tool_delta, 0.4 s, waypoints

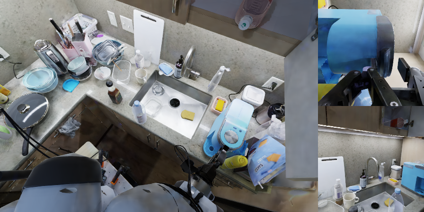R 294 674 125, 68 5 74, 2 -100 5, 39. Camera 971, 1 89 45, 100 -1 0

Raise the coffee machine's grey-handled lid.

R498553511527501496499
